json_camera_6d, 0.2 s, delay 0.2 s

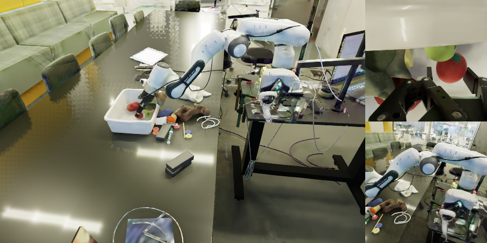R -266 -50 1453, -48 73 48, -13 49 -86, 51. Camera 833, 0 -82 -58
{"arm": {"position": [-0.266, -0.050, 1.453], "rotation": [0.865, 0.481, 0.141, -0.130, 0.487, -0.864], "gripper": 0.051}}

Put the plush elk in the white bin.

{"arm": {"position": [-0.261, -0.066, 1.441], "rotation": [0.869, 0.476, 0.137, -0.131, 0.488, -0.863], "gripper": 0.051}}
